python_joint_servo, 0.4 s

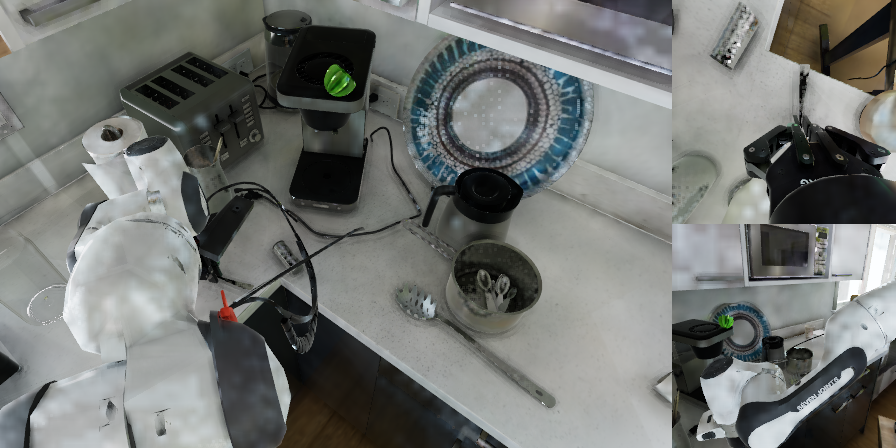R joints 29 24 0 -100 -6 118 -51, 556 286 33, -6 -12 -99, -99 14 4, 13. Camera 119 -63 823, 62 12 -78, 18 -98 0
arm.servo_j([0.509, 0.411, -0.005, -1.751, -0.097, 2.063, -0.885])
arm.gripper.move(0.013)

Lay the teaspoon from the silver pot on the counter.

arm.servo_j([0.524, 0.434, -0.009, -1.764, -0.132, 2.122, -0.873])
arm.gripper.move(0.000)
